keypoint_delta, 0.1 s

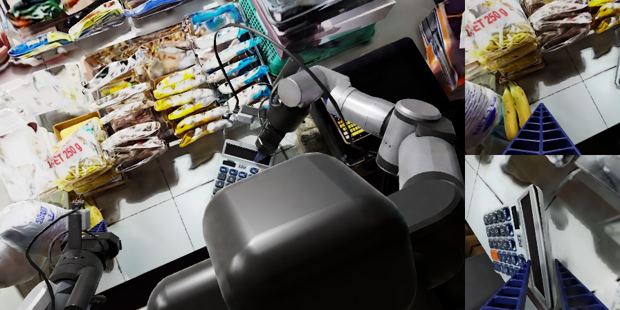R 70 1124 214, -40 83 -38, 34 52 78, 37. L -302 978 24, -1 79 61, 100 0 3, 0. Camera 1158, 0 98 19, 100 0 0

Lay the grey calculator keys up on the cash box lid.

R501501500513520529488481471 L500500500500500500500500500
